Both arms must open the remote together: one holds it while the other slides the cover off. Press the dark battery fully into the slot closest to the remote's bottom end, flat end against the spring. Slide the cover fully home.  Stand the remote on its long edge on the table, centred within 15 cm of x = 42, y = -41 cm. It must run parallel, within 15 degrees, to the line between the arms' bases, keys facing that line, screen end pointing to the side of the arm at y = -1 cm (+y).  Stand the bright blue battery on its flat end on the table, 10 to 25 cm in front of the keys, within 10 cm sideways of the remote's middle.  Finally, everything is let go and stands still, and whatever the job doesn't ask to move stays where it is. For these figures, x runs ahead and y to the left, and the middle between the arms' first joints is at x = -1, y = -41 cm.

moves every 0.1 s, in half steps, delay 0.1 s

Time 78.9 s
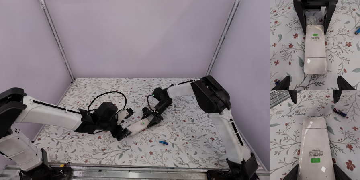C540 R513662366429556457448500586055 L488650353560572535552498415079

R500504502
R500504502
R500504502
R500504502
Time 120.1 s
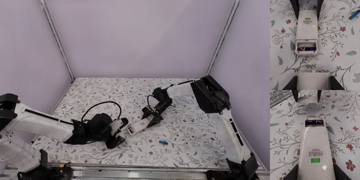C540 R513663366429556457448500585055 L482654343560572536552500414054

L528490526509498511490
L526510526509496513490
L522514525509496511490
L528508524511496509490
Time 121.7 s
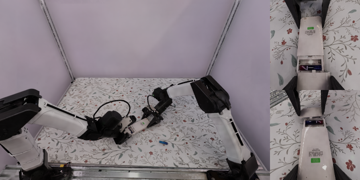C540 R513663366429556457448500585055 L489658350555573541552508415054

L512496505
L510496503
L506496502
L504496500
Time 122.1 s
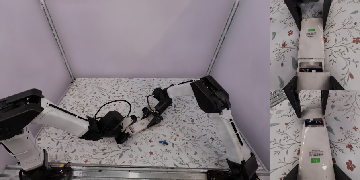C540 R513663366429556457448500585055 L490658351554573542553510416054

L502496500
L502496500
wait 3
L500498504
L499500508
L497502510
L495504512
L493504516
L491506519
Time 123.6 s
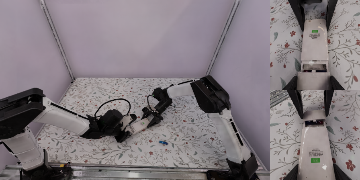C540 R513663366429556457448500586055 L490658353555573542554508416054

L502508504485502491490
L500506504490500493490
L500502502494500494490
L500502502494500496490
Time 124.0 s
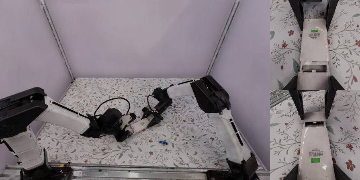C540 R513663366429556457448500586055 L490659353557573538553502415054

L498502502494500496490
L498502502496500496490
L498504502
hold
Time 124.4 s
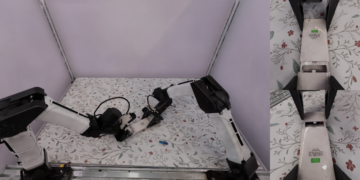C540 R513663366429556457448500586055 L490659353558573537553501415054

hold
L496502500
L496502500
L496502500
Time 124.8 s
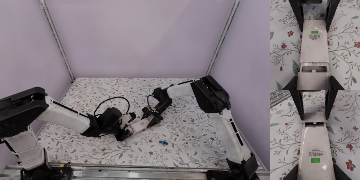C540 R513663366429556457448500586055 L491659354559572536553499415054

L496502500
L496502500
L496504498
L496502500
L496502498
L496504498
L496502498
L496502498
L498502498
L498502498
hold
L498502498
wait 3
L504500502
L508502505
L512500507
L517500511
L523500513
L525500514498500498490
L525494514
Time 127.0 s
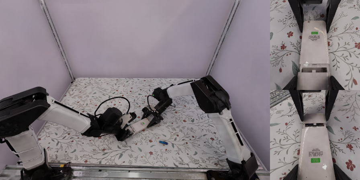C540 R513663366429556457448500586055 L492659354559572536553499415054

L525490514500500496490
R498500498 L525486516502500496490
R496500498 L527482516504500494490
R498500496 L525480516504500494490
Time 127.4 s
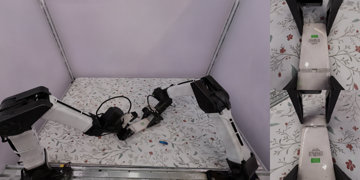C540 R513663366429556457448500586055 L493659355559572536553499415054

R496500496 L527478518504500494490
R496500494 L531474520505500492490
R496500494 L531472520505500492490
R495500492 L535468522505500490490
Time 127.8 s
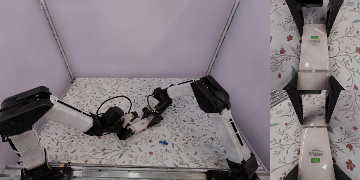C540 R513663366429556457448500586055 L493659355559572537553499415054

R495500492 L538464524507500488490
R496500494 L538464524507500488490
R495500492 L538464524507500488490
R495500492 L538464524507500488490
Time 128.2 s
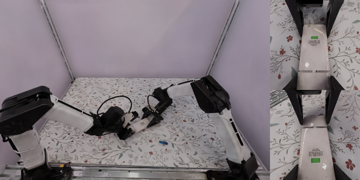C540 R513663367429556457449500586055 L494659356559572536553499415054

R495500492 L538462524507500488490
R495500492 L538464524507500488490
R495500492 L537464522507500488490
R493500490 L535464522509500485490
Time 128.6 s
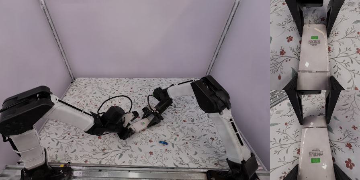C540 R513663367429556458449500586055 L494659356559572536553499415054

R491500491 L533464518509500485490
R491500491 L531464516509500485490
R491500491 L531464516509500485490
R491500489 L529464514507500486490
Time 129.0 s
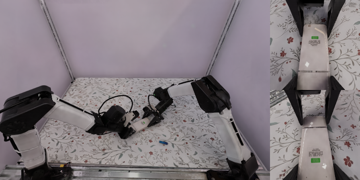C540 R514663367429556458450500586055 L495659357559572536554499416054

R491500489 L529464514507500486490
R491500489 L529464512507500486490
R489500489 L533460516509502485490
R489500487 L537456520509502483490
R489500487 L537456520509502483490
R487500487 L539452522511504483490
R485500485 L544450523511504481490
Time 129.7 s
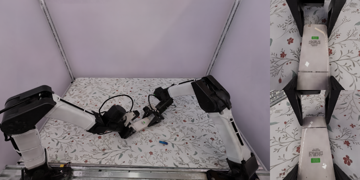C540 R514663368429556459450500587055 L495659357558573536554499416054

R485500483 L543448521511504481490
R483500483 L546446523513504479490
R483500481 L548442525513506477490
R483500481 L548440525513506477490
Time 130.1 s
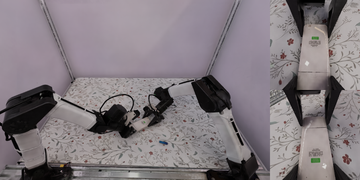C540 R514663368428556459450500587055 L495659358558573536554499416054

R483500481 L548440523513506477490
R481500479 L547442521513504477490
R481500479 L545442519515504477490
R481500479 L545440521515504477490
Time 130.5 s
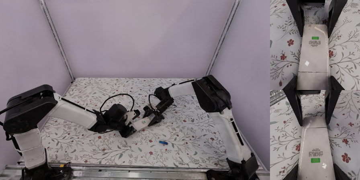C540 R514663369428557459451500587055 L496659358558573535553499415054

R481500479 L545440521515504477490
R481500479 L545440521515504477490
R481500479 L545440521515504477490
R481500479 L545440521515504477490
R481500479 L547440521515506477490
R481500479 L550440523515508477490
R481500479 L552440523515508477490
R481500479 L552440525514510475490
R479500477 L552440523514508475490
R478500475 L551440521514508475490
R478500475498494500490 L549440521514506475490
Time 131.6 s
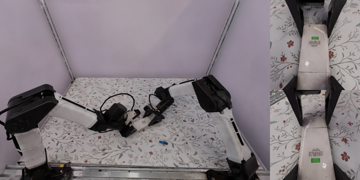C540 R515663369428557460451500587055 L496659359558573535552499415054

R478500475498494500490 L549440521514506475490
R478500475498494500490 L549440521514506475490
R478500475498494500490 L549438521514506475490
R478500475498494500490 L549438521514506475490
R478500475498494500490 L549438521514506475490
R478500475498494500490 L529462512509504485490
R478500475498494500490 L508484503504500496490
R478500475498494500490 L500492500500500500490
R478500475498494500490 L500492502500500500527
R478500475498494500490 L500492502500500500527
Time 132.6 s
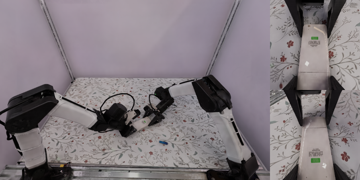C540 R515663369428557460451500587055 L496659359559573534552499414059

R478500475498494500490 L500494500500500500521
R478500475498494500490 L490504495
R478500475498494500490 L483512491496500506500
R478500475500494500490 L483514489494500506500
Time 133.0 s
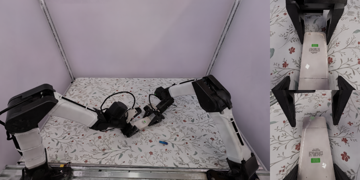C540 R515663369428556460452501587055 L498657360561571536552499414080

R478500475500494500490 L473486484496500506500
R478500475500494500490 L460460476496500506500
R478500475500492498490 L458452475496500506500
R478500475500492498490 L454436477490496505500
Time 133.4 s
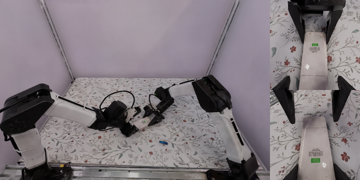C540 R515663369428556460452501588055 L497653360561570536552499414080

R478500475500492498490 L450444477482492505500
R479500477500492498490 L452470477479492509500
R479500477500492498490 L467462488468486504500
R479500477500492498490 L480454497462480498500
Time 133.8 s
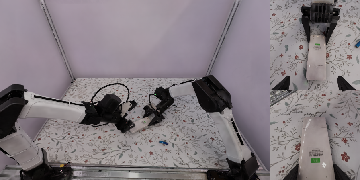C540 R515663369428556460452501588055 L492642359560572536556495417080

R479500479502492500490 L486452507453474493500
R479500477502492498490 L484454507449472491500
R479500477502492500490 L484464503445470491500
R479500477502492498490 L486470499443470494500
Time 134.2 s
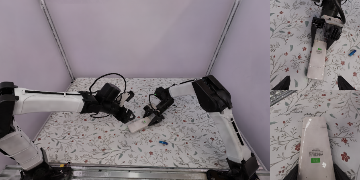C540 R515663369428556460452501588055 L491634364560573532565479427080

R479470477502492498490 L488478499441470494494
R479442477502492498490 L488488497440470496494
R477420479513490487490 L486500499438470498493
R475398480525486478490 L486504497438470498500
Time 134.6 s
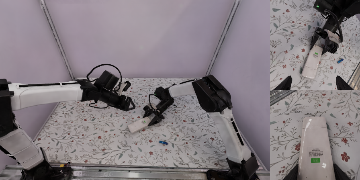C540 R515662369430559460451501587055 L491625369561575526574458447073

R473386482532484474490 L488504497438468498495
R471382484538482473490 L488500497438468496500
R471384486539482475490 L488502497438468496495
R471386486541482477490 L486502497440468496500
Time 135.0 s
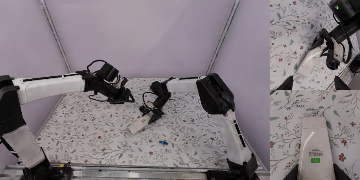C540 R514656369445576466446499584055 L490621372561576520578446468068

R471390490541482479490 L486506497440468496500
R473392490543482481490 L488506497440468496500
R474394494545482483490 L488506497438468496495
R476396496547484483490 L488508497438468496495
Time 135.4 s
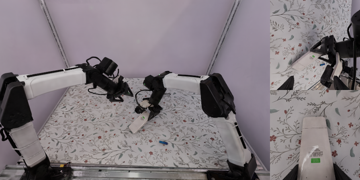C540 R513650369463590478439494579055 L489619377562577514578438494065

R476398498549484483490 L488510497438468496494
R476400500549484485490 L488510495438468496500
R476404502551486485490 L488512495438468496500
R474404504551486487490 L488512495438468496500
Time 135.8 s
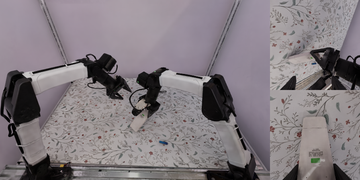C540 R512644370479598495433489573055 L487617381564576508574436522059

R476406506553488487490 L488512495438468496495
R474408508555490486490 L488512495438468496495
R475408510557490488490 L490514493438468496500
R475410512559490490490 L492516493435468494500
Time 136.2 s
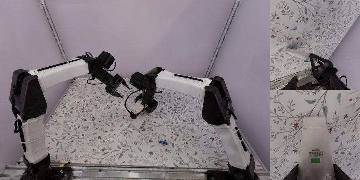C540 R512640371493599515427484567055 L486617385566575502565441547054

R473412512558492492490 L509532487442474496500
R471416510552492499490 L523544483450480497500
R468420504544492503490 L531548478458486499500
R468424498533494510490 L529538478470492498500
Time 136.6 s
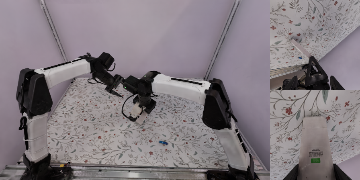C540 R512637374506592538422480560055 L486620387568573497555451568054

R464422498539494510490 L525524476478498497500
R460420499545492509490 L519516477484500497500
R456418495555492507490 L514516473486504499500
R451416493559492508490 L512518475486504499500
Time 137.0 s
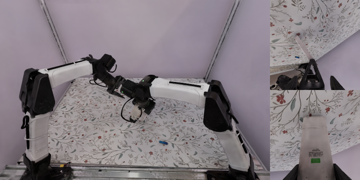C540 R512636375512585552420478555055 L487622387569572496551455573054

R452410495563494510490 L510518473486506499500
R454408499565496510490 L510518473488506499500
R456406499565496512490 L508520475488506501500
R458408497567498514490 L503520480490504503500
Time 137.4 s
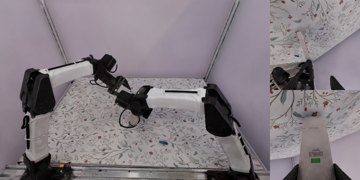C540 R510635374517568571416473546055 L488622386570571495551455573054

R459410491567498514490 L499518486492502503500
R457406487567500516490 L495514490494500502500
R459406489551498519490 L495506492
R463410492537496522490 L496500498
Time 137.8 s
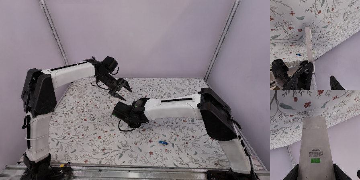C540 R508633374520546586414466538055 L490624384570571491553458574054

R470422494523496521490 L496498500
R473430492515496519490 L496496500
R473432490511494519490 L498496500
R473434488509494517490 L498496500
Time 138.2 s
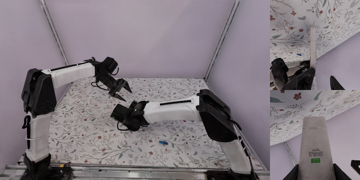C540 R507631374520538590415462535054 L489624384569571490553459574054

R473438490507494518490 L498496502
R479448489505494514490 L498496502
R484466495503496510490 L498496502
R492488501 L498496502
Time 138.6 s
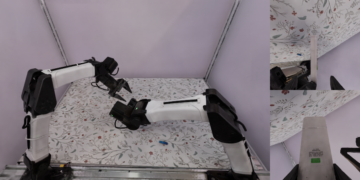C540 R504623372515536592417454531054 L489624383569571490553459574054

R498504502 L498496502
R500510502 L498496502
R500512502 L498496502
R500512502 L498496502
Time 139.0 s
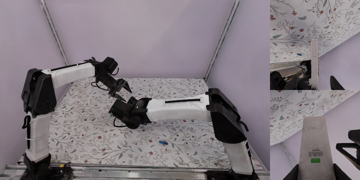C540 R504622373514536592417454531054 L489624383569571490553459574054

R500512502 L498496502
R500510502
R500510502
R500510502
R500510502
R500510502
R500510500
R500510500
R500510500
R500508500
R500508500
R500506500
hold
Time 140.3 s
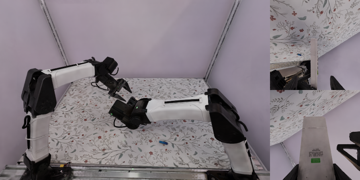C540 R504622373514536592417454531054 L489624384569571490553459574054

hold
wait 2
L514508497
L528520496
L526520496
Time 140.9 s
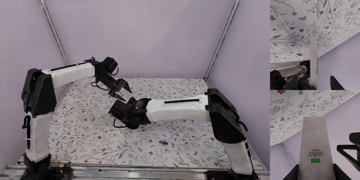C540 R503623373514536592417454531055 L489624384569571490553459575054

L536530496
L538536496
L540540495498500500500
L532538498
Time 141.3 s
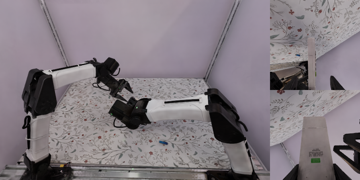C540 R503623373514536592417454531055 L492625383570571491552458574054

L530542500
L528548500
L528552500
L530558498494500504500
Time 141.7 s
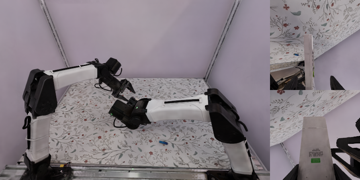C540 R503623373514536592417454531055 L494625383571570492551456574054

L530560498494500504500
L530562498494502504500
L524556498494502504500
L520550501
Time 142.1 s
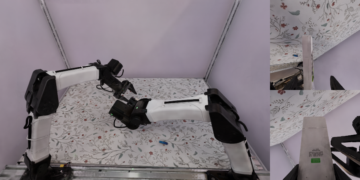C540 R504623373514536592417454531055 L496627382571570492551457574054

L516546501
L514542501
L514542501
L516542501
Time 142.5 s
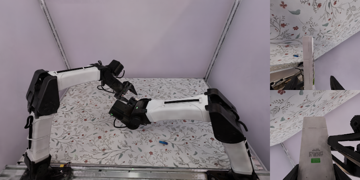C540 R504623373514536592417454531055 L497628382571570491552457574054

L514538501
L508526499
L504508498
L502496498
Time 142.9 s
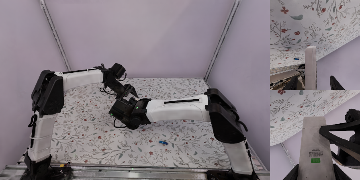C540 R504623373514536592417454531055 L498633383569571489552460575054

L500496498
L498496498
L496496500
L498494500
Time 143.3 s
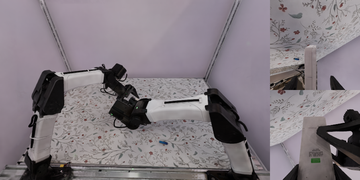C540 R504623373514536592417454531055 L499634382569571489553460575054

L498494500
L498494500
L498494500
L498494500
L498494500
L498494500
L498494500
L498494500
L498494500
L498494500
L498494500
L498494500502500498460
L498494500502500500460
L498494502502500498462
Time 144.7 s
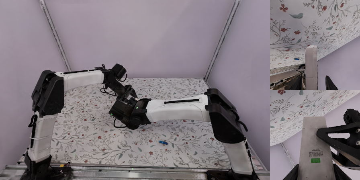C540 R504623373514536592417454531055 L499634382569571489553460575028

L502494504502500498483
L502494504502500498483
L502494504502500498483
R500500500500500500531 L502494504
